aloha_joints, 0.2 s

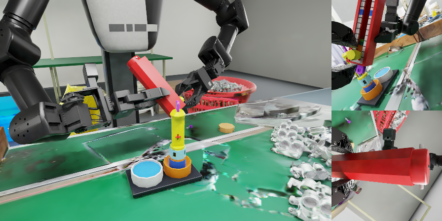R joints -25 -29 59 -56 -12 -72 44, 288 25 192, -13 99 1, 81 10 58, 47. L joints 8 69 -46 -119 -86 4 16, 297 81 172, 47 -84 -28, 30 45 -84, 32. Camera 835 -222 366, -85 39 -34, 42 91 -2
[0.142, 1.205, -0.804, -2.081, -1.509, 0.065, 0.284, 0.34, -0.436, -0.510, 1.028, -0.977, -0.201, -1.249, 0.773, 0.51]

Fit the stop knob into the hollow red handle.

[0.140, 1.247, -0.781, -2.150, -1.051, -0.038, 0.175, 0.35, -0.436, -0.510, 1.028, -0.976, -0.201, -1.249, 0.773, 0.34]
